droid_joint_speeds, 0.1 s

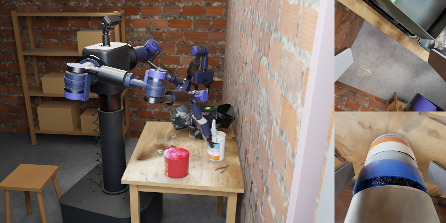R joints -9 79 -4 -63 71 61 -142, 585 -14 104, 30 22 -93, -58 81 0, 87. L joints 45 62 -80 -110 -56 145 -10, 415 482 236, -5 0 -100, -66 -75 3, 90. Camera 934 -1680 909, -32 88 -34, 94 34 0

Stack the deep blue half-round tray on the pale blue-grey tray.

[0.00, 0.00, 0.00, 0.00, 0.00, 0.00, 0.00, 0.06, 0.00, 0.00, 0.00, 0.00, 0.00, 0.00, 0.00, 0.00]
